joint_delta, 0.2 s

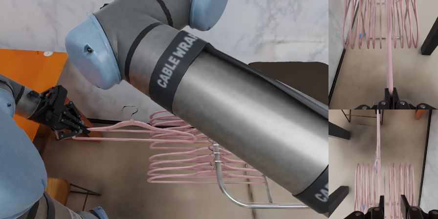R joints -35 -105 -77 -88 90 -39, 452 110 299, 0 0 -100, 100 7 0, 26. L joints -49 -93 -127 -75 61 133, 408 307 87, 4 -61 -79, -100 -7 1, 7. Camera 74 30 761, 54 5 -84, 8 -100 0

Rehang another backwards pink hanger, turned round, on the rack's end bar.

R535405633462500536501 L536435611421500546494
